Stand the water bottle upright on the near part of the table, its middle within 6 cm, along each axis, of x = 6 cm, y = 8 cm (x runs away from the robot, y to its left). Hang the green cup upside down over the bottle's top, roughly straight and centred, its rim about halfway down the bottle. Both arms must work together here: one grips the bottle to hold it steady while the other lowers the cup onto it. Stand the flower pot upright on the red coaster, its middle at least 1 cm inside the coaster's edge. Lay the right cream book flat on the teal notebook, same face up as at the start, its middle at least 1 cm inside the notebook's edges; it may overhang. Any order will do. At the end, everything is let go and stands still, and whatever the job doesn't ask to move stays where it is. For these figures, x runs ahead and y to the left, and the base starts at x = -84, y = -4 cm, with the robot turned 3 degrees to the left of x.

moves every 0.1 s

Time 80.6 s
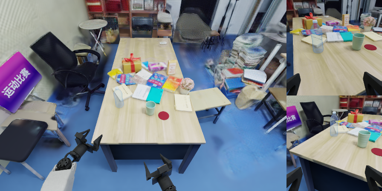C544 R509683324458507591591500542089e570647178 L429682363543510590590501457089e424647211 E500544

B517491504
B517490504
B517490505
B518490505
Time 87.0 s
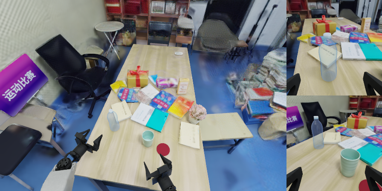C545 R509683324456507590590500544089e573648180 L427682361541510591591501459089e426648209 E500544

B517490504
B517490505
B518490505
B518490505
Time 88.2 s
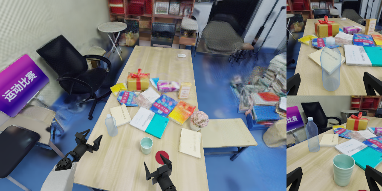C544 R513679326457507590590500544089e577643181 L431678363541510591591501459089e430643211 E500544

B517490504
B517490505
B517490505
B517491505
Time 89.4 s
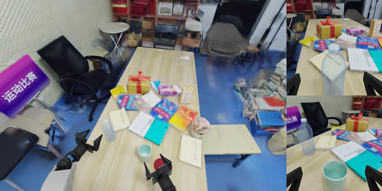C545 R512687323456507590590500544089e577651178 L431686360541510591591501459089e430651208 E500544

hold
hold
hold
E474559
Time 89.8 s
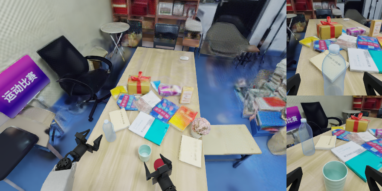C545 R512687323456507590590500544089e577651178 L431686360541510591591501459089e430651208 E499546

E474559
E486523
hold
hold
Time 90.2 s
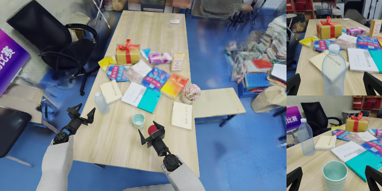C556 R501681321449507586586500551089e578646182 L417681351533510594594501467089e429646199 E495556

R500507500e500507500 L500506500e500507500
R500514500e500514500 L500514500e500514500
R500520500e500520500 L500520500e500520500
R500523500e500522500 L500523500e500522500
R500523500e500523500 L500524500e500523500
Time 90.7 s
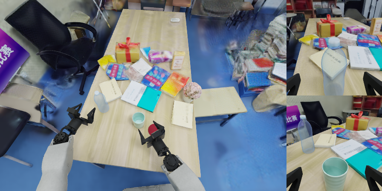C557 R506685321450507586586500550089e581650182 L422684352534510594594501466089e432649200 E495556

R500523500e500523500 L500523500e500523500
R500523500e500523500 L500523500e500523500
R500523500e500523500 L501523500e500523500
R500523500e500523500 L500523500e500523500
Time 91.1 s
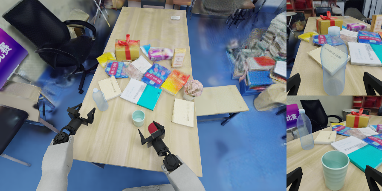C557 R501679320449507586586500551089e577644180 L417679350533510594594501466089e428644198 E495556

R500523500e500523500 L500524500e500523500
R500523500e500524500 L500524500e500523500
R500523500e500524500 L500523500e500524500
R500524500e500524500 L500524500e500523500
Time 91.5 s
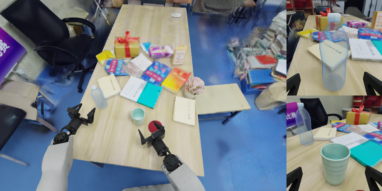C556 R502682324449507586586500551089e578647185 L418681354533510594594501466089e429646203 E495556

R500524500e500523500 L500524500e500523500
R500524500e500523500 L500523500e500523500
R500523500e500523500 L500523499e500523500
R500523500e500523500 L500523499e500523500
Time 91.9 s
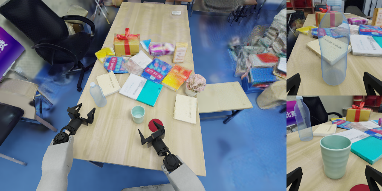C557 R503683321449507586586500551089e579648183 L418682351533510594594501467089e430648199 E495556

R500523500e500523500 L500523500e500523501
R500523500e500523500 L501524500e500523501
R500517500e500518500 L500518500e500517501
R500511500e500512500 L500512500e500512500
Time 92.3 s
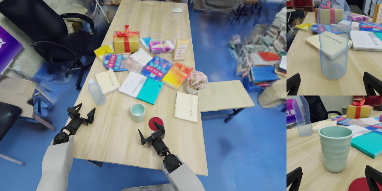C557 R504683323449507586586500552089e581647184 L419682352533510594594501467089e432647200 E495556

R500506500e500508500 L500507500e499507500
R500504501e500507500 L500505500e499507500
R500505501e500508500 L500505500e499507499
R500506500e500507500 L500506500e499507500
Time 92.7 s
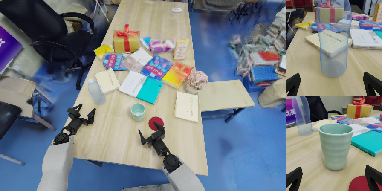C555 R505678325450507586586500550089e580643185 L421678355534510594594501466089e432642203 E495556

R500505500e500506500 L500504500e499506500
R500504501e501506500 L500504500e499506500
R500504501e500507500 L500505500e499507500
R500505501e500508500 L500505500e499507500
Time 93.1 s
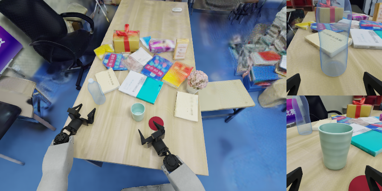C555 R505678325450507586586500550089e580642185 L421678355534510594594501466089e432642203 E495556

R500506500e500507499 L499506500e499507500
R500505500e500506499 L499505500e499506500
R500505500e500506499 L499504500e499506500
R500505500e501507499 L500504500e499506500
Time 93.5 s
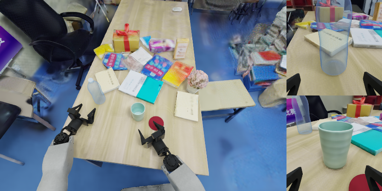C557 R504684322449507586586500551089e580648183 L420684351533510594594501467089e431648200 E495556

R500504500e501507499 L500505500e499507499
R500505500e500507499 L500506499e499507500
R500505500e500506499 L499505500e499506500
R500504500e500505500 L499504500e499505500
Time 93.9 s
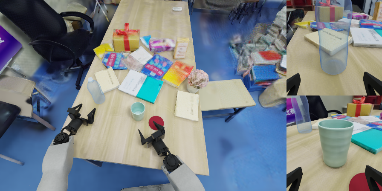C557 R504684322449507586586500551089e580648183 L420684351533510594594501467089e432648200 E495556

R500502500e500505499 L500502500e499505500
Re500505499 L500502500e499505500
R500502500e501505499 L500502500e499505500
R500502500e501505499 L500502500e499505500
R500502500 L500502500
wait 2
R500502500 L500502500
R501502501 L500502500
L500502500
L500502500
L500502500
R500502500 L500502500
R500502500 L500502500
R500502500 L500502500
hold
R500502500 L500502500
R495504510 L504505510
R490507520 L508509520
R485507530499500500500 L513510529501500499500
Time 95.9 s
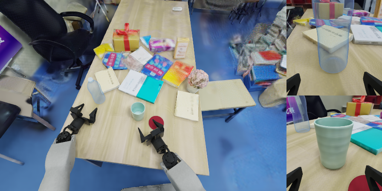C557 R504686325450507586586499551089e579649186 L421687354533512594594500466089e432648203 E495556

R482504534 L514506534
R482503531 L511504532
R483503526 L509502529
R486503520 L506501523
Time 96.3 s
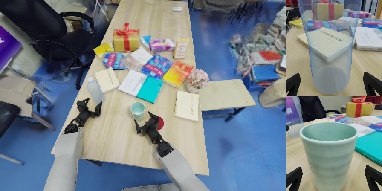C557 R498686337450507586587500550089e572652197 L426689365534510594594500466089e435649214 E495556

R488503516 L506501520
R489503515 L506502518
R488503515 L506503518
R488502515e497504519 L506502518
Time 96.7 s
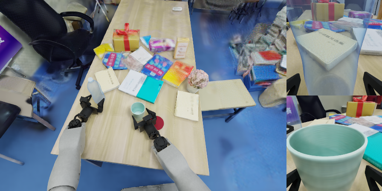C557 R495687344450507586587500550089e568653203 L429690372533510594594500466089e437648221 E495556

R488502515e498503520 L506501518
R494502510 L504500512
R500502505 L501500506
R501503501 L499501501
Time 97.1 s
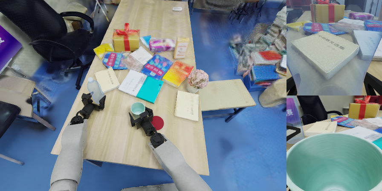C557 R490686348449506586586500551089e567653209 L430689377533510594594500466089e438648226 E495556

R500504498 L499503500
R500504498 L499503500
R500503499 L499502500
R500502500 L500502500
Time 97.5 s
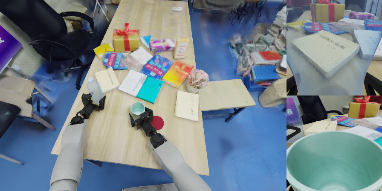C557 R490687347449506586586500551089e567653208 L430689377533510594594500467089e438648226 E495556

R500502500
R500502500
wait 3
R500502500 L500502500
L500502500
hold
hold
R500502500500500500460 L500502500500500500460
R500502500500500500460 L500502500500500500460
R500502500500500500460 L500502500500500500460
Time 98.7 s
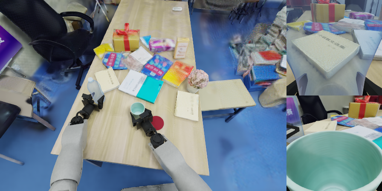C557 R490687347449506586586500551074e567653208 L430689377533510594594500467069e438648226 E495556

R500502500500500500460 L500502500500500500460
R500502500500500500460 L500502500500500500460
R500502500500500500460 L500502500500500500460
R500502500
R500502500
R500493500 L501491499
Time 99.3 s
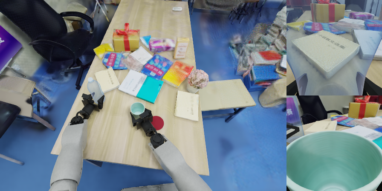C557 R490687347449507586586500551074e568653208 L430689377533510594594500467069e438648226 E495556

R500483500 L501480499
R500472499 L506475494501502500490
R500462500 L510478488501503500490
R500456500503499498490 L517489478500504500490
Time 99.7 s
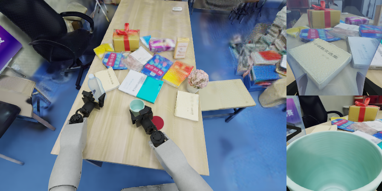C557 R490676347449508586586500551074e569653206 L435680374536509593593501464069e438649220 E495556

R500454500504498496490e514502501 L524498471499505500490
R499451499510497489490 L530504466499506500490
R497449498515494482490 L533505464499507500490
R497442500519493478490 L534504464499507500490
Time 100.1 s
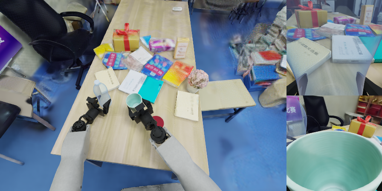C557 R488657345446507584581477554074e577653209 L446679362543509590590500457069e439650208 E495556

R499437502522493476490 L532503465500506500490
R497443501523493475490 L532503466500506501490
R497451500523494475490 L533503465500507500490
R495461498522494475490 L534503465500507500490
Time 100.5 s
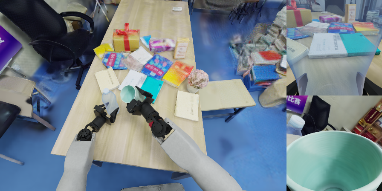C557 R486638345440502580563440549074e589652219 L458679351550510586587500450069e440650198 E495556

R495465499523495475490 L532503465500507500490
R496470500524496475490 L531502466500506500490
R495473499524496476490 L531502467500506500490
R495476498523496476490 L523506475500505500490
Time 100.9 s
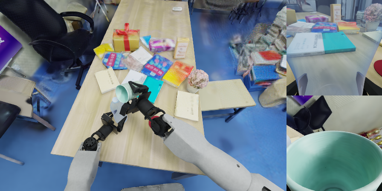C557 R482626342434500576528407525074e602646235 L472680336558510581581500442069e441649187 E495556

R495478498524496476490 L515511483500504500490
R495477499525496477490 L506517492
R495478500525496477490 L501519498
R494478499525497478490 L499516500
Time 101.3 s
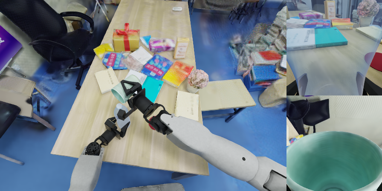C557 R479620340430500572498400497074e610640247 L475685332560510579580500440069e442649185 E495556

R494478499526497478490 L499512501
R493482498526497478490 L500509502
R493486498526497479490 L501508502
R493494497526497479490 L501506502
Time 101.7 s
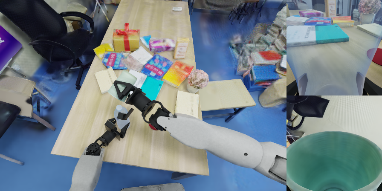C557 R476615339427497569468413463074e615633260 L474689332560510580580500440069e442649186 E495556

R492500496526497479490 L501503501
R491508496526497479490 L501503500
R491513498527497480490 L501503500
R491518498527497480490 L501503500
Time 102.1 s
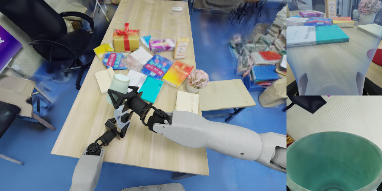C557 R471617335422494563449446433074e617627267 L474689333560509580580500440069e442649186 E495556

R492520498526498480490 L501502500
R494521499523499483490 L501502500
R496522500521499485490 L501502500
R498522501516500489490e501485520 L501502500
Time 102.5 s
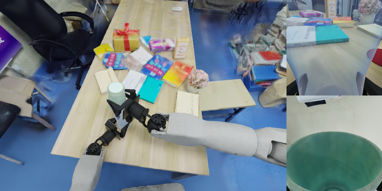C557 R468629332419495559442489419074e617624272 L474689333560509580580500440069e442649186 E495556

R499520502512501492490e501483523 L500502500
R500506506508501496490
R502495509504501499490 L500502500
R501495504 L500502500
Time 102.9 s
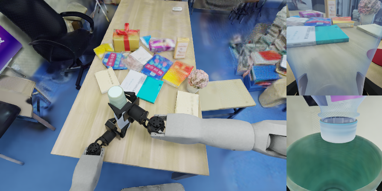C557 R468633333420496559441499420074e617620277 L474689333560509580580500440069e442649186 E495556

L500502500
L500502500
L500502500
L500502500
L500502500
L500502500
L500502500
L500502500
L500502500
L500502500
R499512500 L500502500
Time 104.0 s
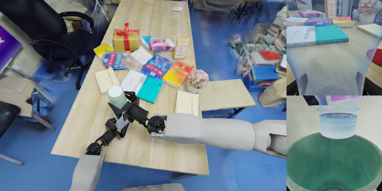C557 R468632333420495559441499419074e617619277 L474689333560509580580500440069e442649186 E495556

R498522499499500501490 L500502500
R498530498e494498508
R497535496e493496511 L500502500
R496528499 L500502500
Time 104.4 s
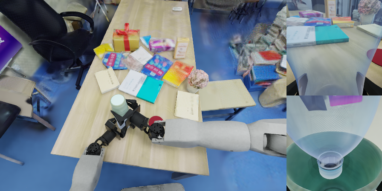C557 R468645331419497559441498419074e616619278 L474689333560509580580500440069e442649186 E495556

R497519507 L500502500
R497526502
R497531499e490506502
R498531496e491504503 L500502500
